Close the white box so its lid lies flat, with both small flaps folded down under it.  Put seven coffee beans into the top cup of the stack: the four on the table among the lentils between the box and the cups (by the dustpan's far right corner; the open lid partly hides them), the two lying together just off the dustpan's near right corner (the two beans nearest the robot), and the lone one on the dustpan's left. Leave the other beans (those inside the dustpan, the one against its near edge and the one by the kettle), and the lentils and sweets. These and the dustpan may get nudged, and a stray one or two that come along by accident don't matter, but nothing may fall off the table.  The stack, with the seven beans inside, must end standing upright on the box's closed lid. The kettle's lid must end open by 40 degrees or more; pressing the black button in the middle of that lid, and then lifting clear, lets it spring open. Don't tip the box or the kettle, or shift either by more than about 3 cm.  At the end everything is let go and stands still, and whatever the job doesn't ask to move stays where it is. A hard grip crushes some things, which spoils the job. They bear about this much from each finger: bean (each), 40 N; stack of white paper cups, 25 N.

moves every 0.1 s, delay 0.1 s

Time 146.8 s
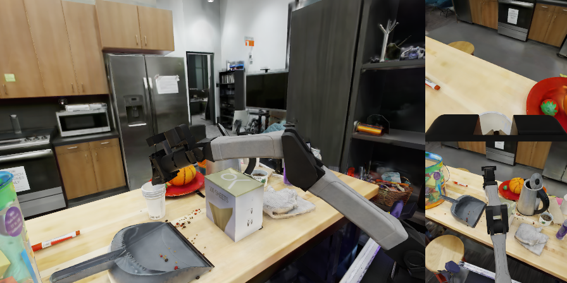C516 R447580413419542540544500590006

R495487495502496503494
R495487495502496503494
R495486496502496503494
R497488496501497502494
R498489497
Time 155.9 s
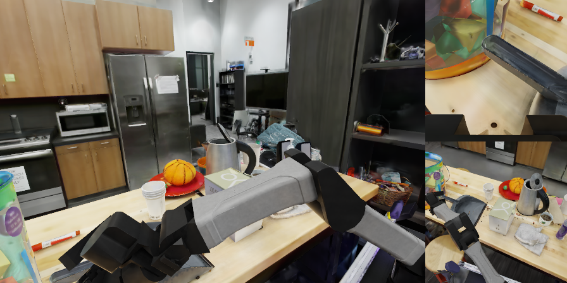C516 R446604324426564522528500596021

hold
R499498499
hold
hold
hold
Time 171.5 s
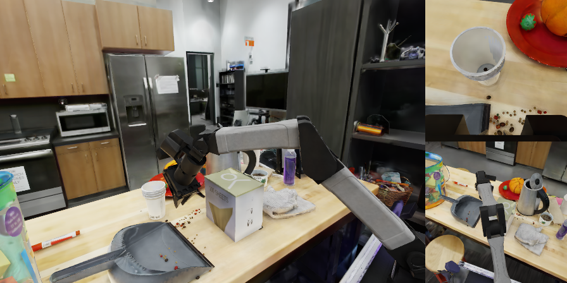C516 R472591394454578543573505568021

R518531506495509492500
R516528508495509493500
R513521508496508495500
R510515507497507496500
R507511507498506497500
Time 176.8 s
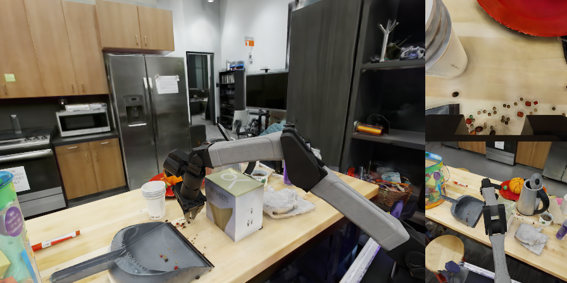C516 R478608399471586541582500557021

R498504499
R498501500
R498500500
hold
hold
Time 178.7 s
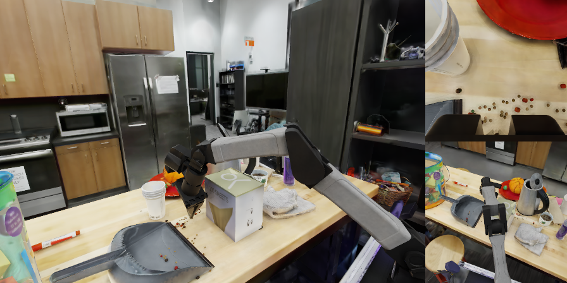C516 R478599398465583543579502561005

R474434492513487516495
R474436499513486516495
R472431504514485516495
R466425510516483519495
R470430509513487518495
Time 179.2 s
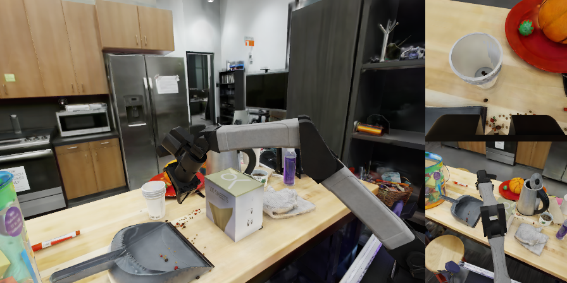C516 R469585397448573545568503573005

R469436512514487518495
R469451516514486516495
R464459524515484517495
R471472522512488513495
R472492522510489510495
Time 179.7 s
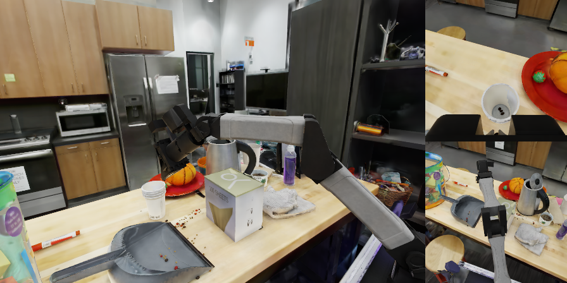C516 R457568403428554544554505584005

R475505518509490508495
R473507514509490508495
R476505513508491509495
R481504510507493508495
R485504509506495507495
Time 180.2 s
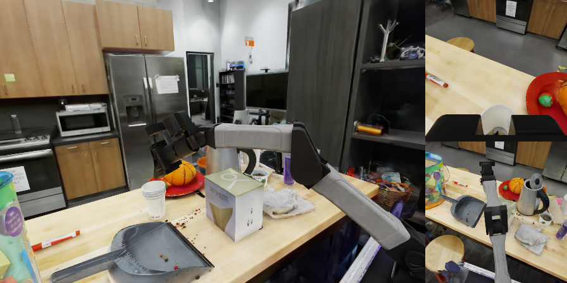C516 R450572408420546540546502589005

R488506507505496505495
R490508506504496504495
R491511505503497503495
R493513505502497502495
R493513505502498502495
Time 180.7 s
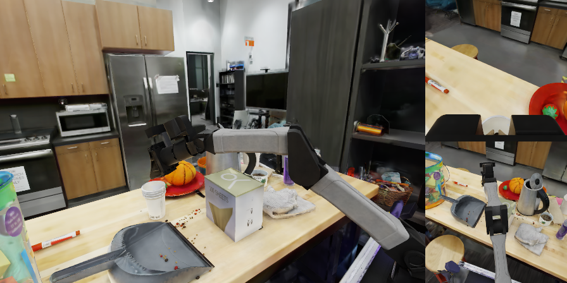C516 R446573410417540538542501591005

R495512504502498501495
R496509503
R497507502
R498505502
R498504502
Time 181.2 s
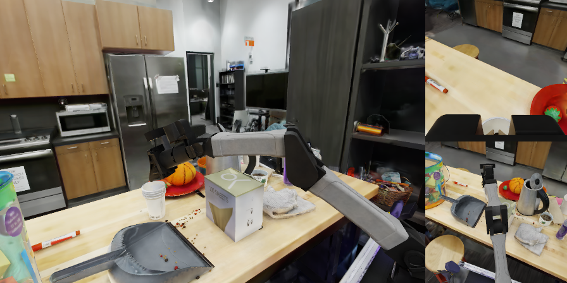C516 R445575410416540537541501591005

R498503502
R499504502
R500505502
R501504501
R500502501
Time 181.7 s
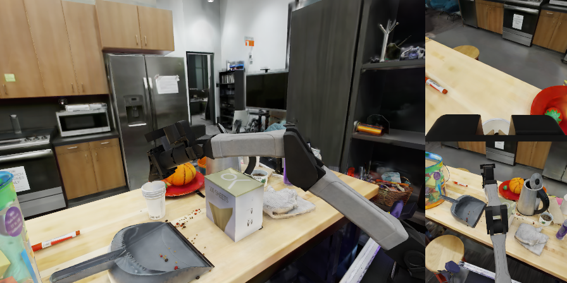C516 R445576411416539537541500591005

hold
hold
R500498499
R500498499
R500498499
R500498499
R500498499
R500498499
R500498499
R500498499
hold
R500498499
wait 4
R501504501
R501510502499501499495
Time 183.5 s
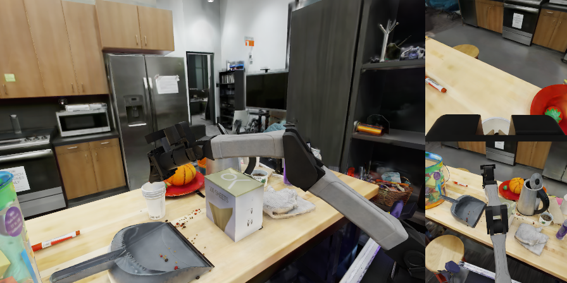C516 R445577411416539537541500591005

R501512501
R500507501499501499495
R500506502500500499514
R500505502500500499511
R500505501499501499511
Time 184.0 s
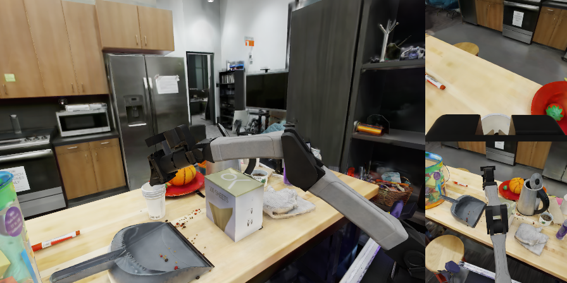C516 R445579411416540537541500591020

R500505501
R500505501
R500505502
R500505502
R501488501501500502500
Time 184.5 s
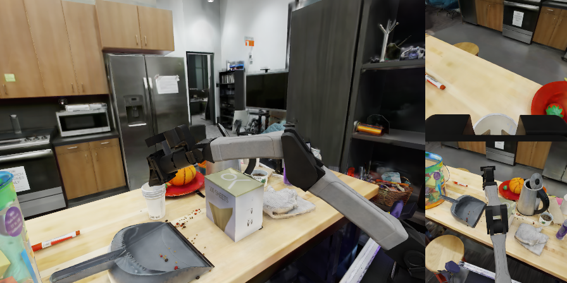C516 R445580411417541537541500591015

R502470500502500504500
R507451498503500506500
R512435495504500508500
R523437485501500503506
R533442474499500497506
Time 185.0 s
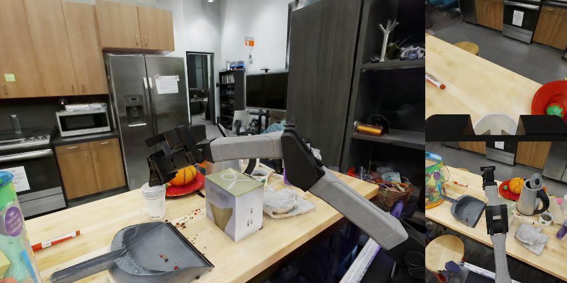C516 R446577411416540537541500591018

R534454471497500493500
R533479469495500489500
R531505464493499484500
R532521462491500481500
R532529465491500480500
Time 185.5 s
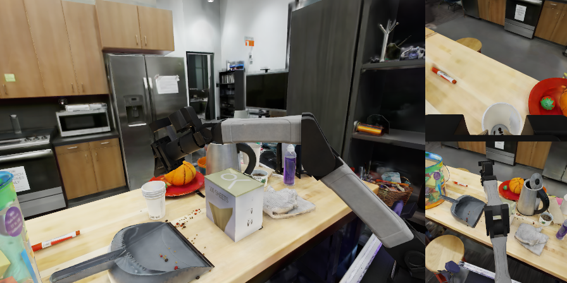C516 R455572402421551533538500592021

R532527469492501482500
R531524474493502484500
R526511481495503488500
R524510486496503489500
R522513489496502489500
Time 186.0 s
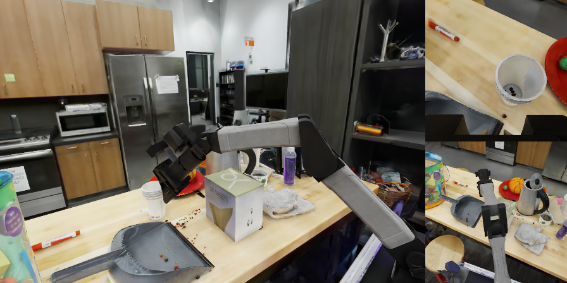C516 R463587394433570526537501593021

R523522490495502487500
R521523490495502488500
R520528494495501487500
R519532498495501487500
R518533500495501488500
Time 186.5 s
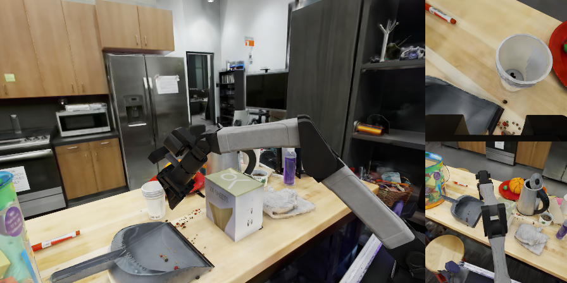C516 R468593392441577523537501593021

R516525500496501490500
R513514502497501493500
R511507504498500495500
R509506504498500495500
R508507503498500495500
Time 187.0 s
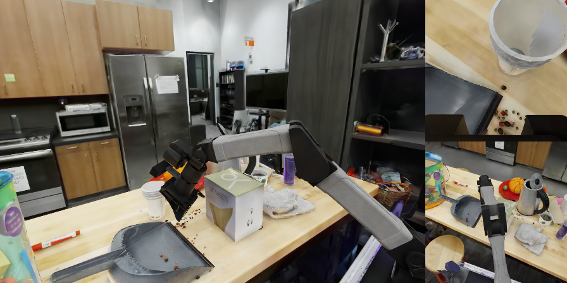C516 R472601392449583521538500592021

R508507502498499495500
R508507501498499495500
R507505501499499496500
R506501501
R505499501
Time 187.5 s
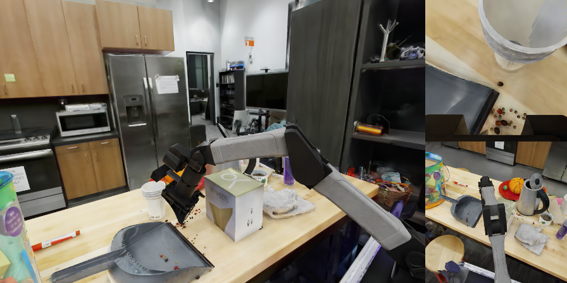C516 R473604393452586520539500592021

R504498501
R504498500
R504498501
R503498501
R502497501
R500498500
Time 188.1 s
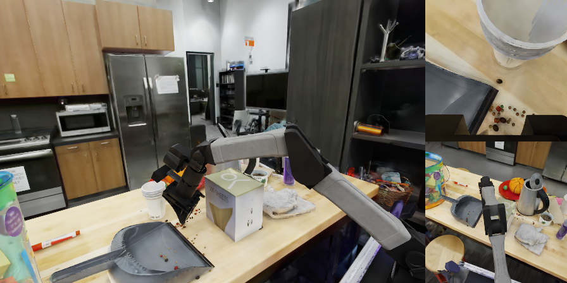C516 R474604393454586520538500592021

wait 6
R499502500
R498506500
R498507500499500500500
R498508500
R498511500
R498511501499500499500
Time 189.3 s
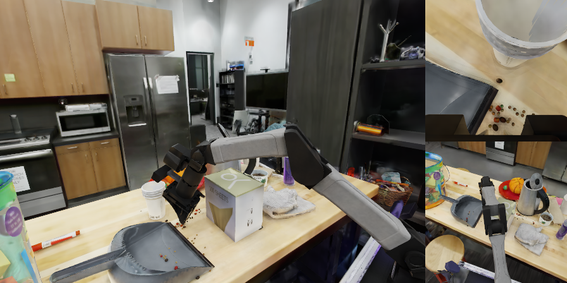C516 R474605393454587518538500593021

R498511501
R498512501
R500511501500500498500
R500510501
R500510501
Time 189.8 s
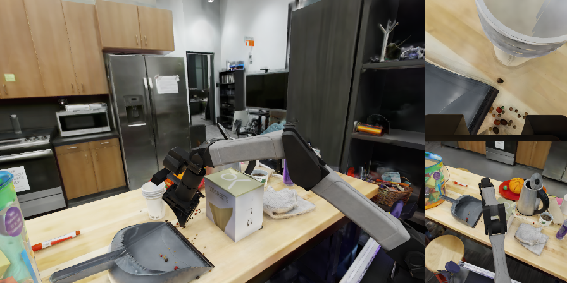C516 R473607393455587518537500593021

R500509501
R500507500
R500507501
R500506501
R500506501
R500506501
R500506501
R500506501
R500505501
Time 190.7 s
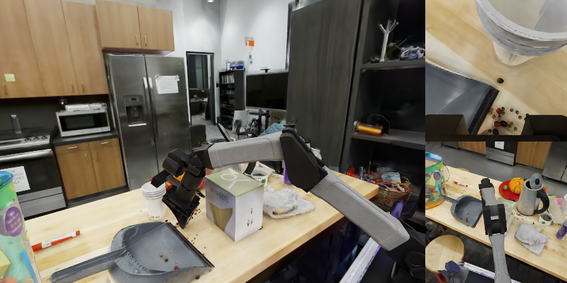C516 R474609393456588517537500593021

R500503501
hold
hold
hold
hold
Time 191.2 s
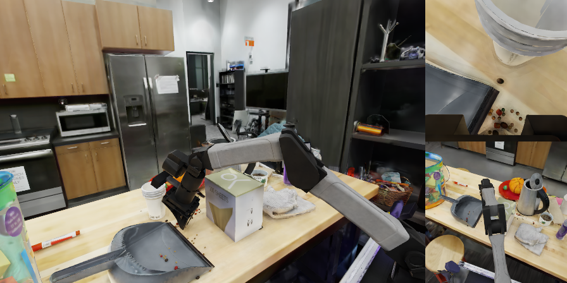C516 R473609393455588518537500593021

hold
R501501500500500500479
R500501500500500500479
R502501502500501499491
R503501501500501499495
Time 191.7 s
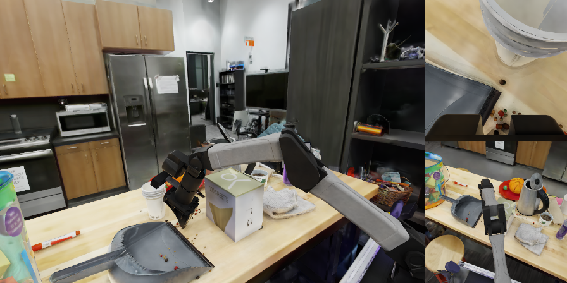C516 R473609392455587517537501593005

R502501501500501499495
R502501501500501499495
R503494501500501500495
R503486501501501501495
R505473500502501503495
R506460499503501505495
R498443496505501511495
R487426493508502517495
R482428495508501518495
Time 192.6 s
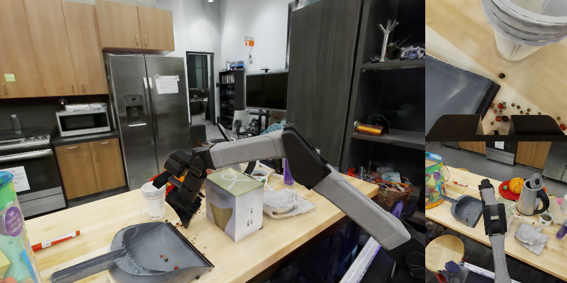C516 R476607392455587518537500593005

R472417500510502523495
R467413500510502526495
R474428500508502521495
R470421507509502523495
R476430506507502519495
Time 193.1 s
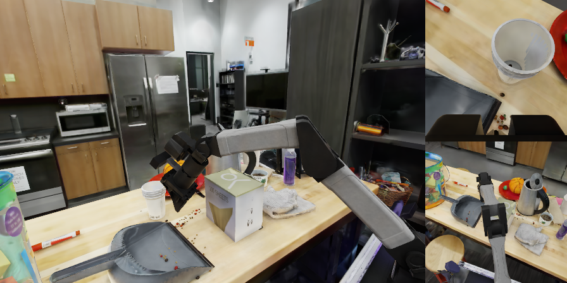C516 R469592393441577525538499593005

R470418512509502523495
R477432509507501520495
R475439515507502520495
R474447521507502520495
R470446525508501521495
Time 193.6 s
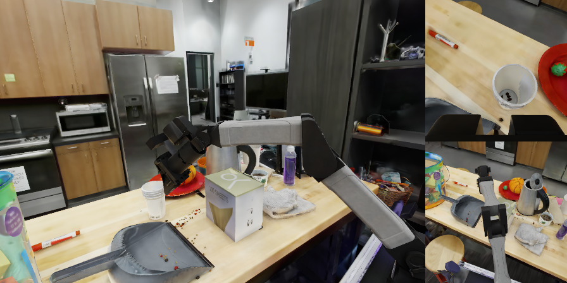C516 R460577396429564530539499592005

R468462531508501521495
R471482531507501517495
R475498525505500513495
R477501519504499511495
R482492511504498509495
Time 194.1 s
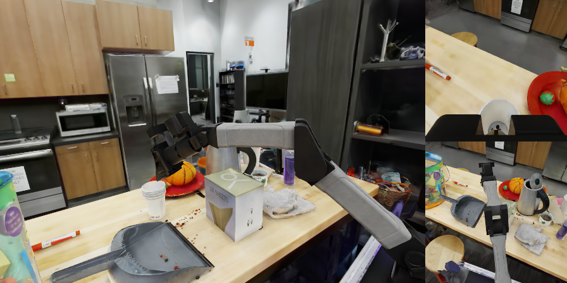C516 R452576408421549537543500590005

R484486506504497509495
R486483504504497509495
R486485504504497509495
R488490504503497508495
R490497504502497506495
